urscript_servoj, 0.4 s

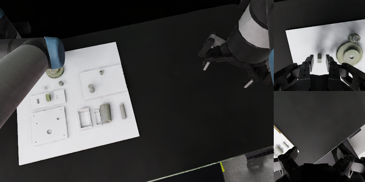R joints -205 -117 116 -90 -89 17, 334 -251 306, 1 1 -100, -67 -74 -2, 85. L joints -192 -59 98 -129 -90 -3, 636 251 40, 0 0 -100, -15 -99 0, 28. Camera 149 4 760, 40 -11 -91, -26 -96 0
servoj([-3.5732, -2.0343, 2.0192, -1.5649, -1.5527, 0.3043]) # right
rq_move(0) # right
servoj([-3.3507, -1.0350, 1.7151, -2.2529, -1.5749, -0.0607]) # left
rq_move(171) # left

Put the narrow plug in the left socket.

servoj([-3.3500, -1.0350, 1.7160, -2.2536, -1.5749, -0.0602]) # left
rq_move(255) # left
